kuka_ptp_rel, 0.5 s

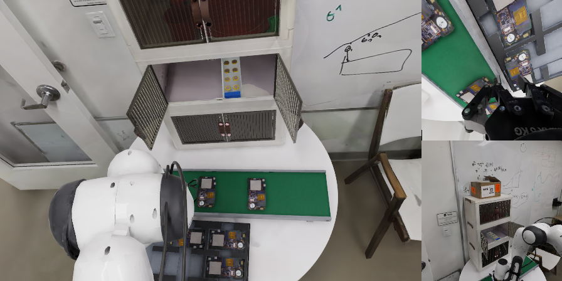R joints 5 54 11 -121 -33 180 -22, 478 232 94, 7 17 -98, -92 40 0, 43. Camera 166 -185 1166, 50 20 -84, 14 -98 -15

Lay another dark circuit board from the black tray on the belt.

PTP_REL {A1 -0.64, A2 3.17, A3 3.23, A4 1.81, A5 -8.20, A6 -3.66, A7 -10.32}
GRIP(80.9)
